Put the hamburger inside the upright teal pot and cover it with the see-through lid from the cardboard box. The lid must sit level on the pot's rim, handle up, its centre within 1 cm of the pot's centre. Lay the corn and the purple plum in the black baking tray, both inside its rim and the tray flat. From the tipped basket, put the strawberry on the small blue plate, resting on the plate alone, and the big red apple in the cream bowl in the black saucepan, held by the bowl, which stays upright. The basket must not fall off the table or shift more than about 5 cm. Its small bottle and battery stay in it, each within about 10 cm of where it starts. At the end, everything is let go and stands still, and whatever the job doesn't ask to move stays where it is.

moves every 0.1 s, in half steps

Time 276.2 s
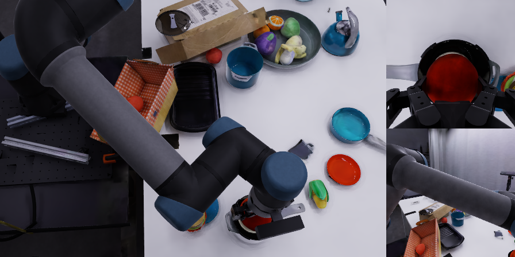C564 R535714295499600500403500475068

R499508498500502500516
R499504498500502500516
R499502498500500500516
R499500498500500500513
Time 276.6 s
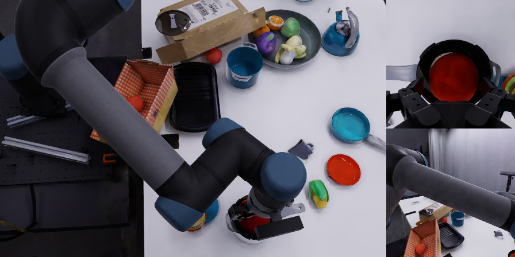C564 R535714295499600500403500476084

hold
hold
hold
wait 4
R503478501
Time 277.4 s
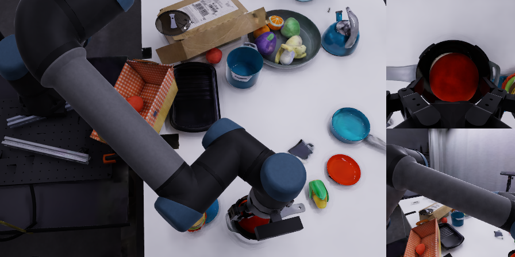C564 R535714295499600500403500476084

R506454501
R520430506
R534418512
R540424515
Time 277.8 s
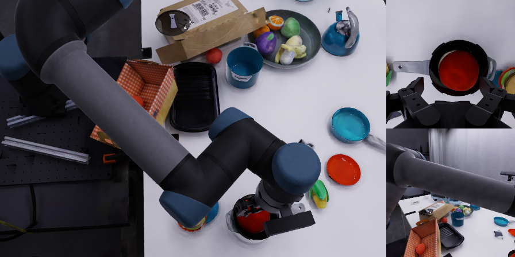C564 R538705296499600501403499476084

R536436515
R522464509
R510484505
hold
